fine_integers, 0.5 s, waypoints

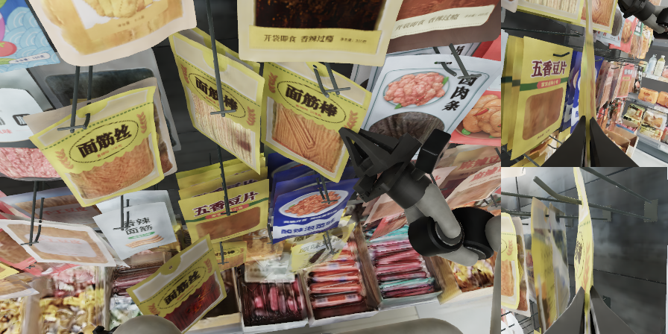R 339 -115 1163, 73 62 30, 66 -75 -5, 3. L 186 227 895, 53 -81 25, -85 -49 20, 3. Camera 19 85 1689, 48 -9 -87, -18 -98 0
33852,-11493,116287,-14866,-5020,-19870,347,18630,22697,89472,13963,-5811,16178,264

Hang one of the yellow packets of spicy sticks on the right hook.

34679,-11634,115435,-14636,-5084,-20191,1842,18604,22716,89445,13974,-5811,16174,0
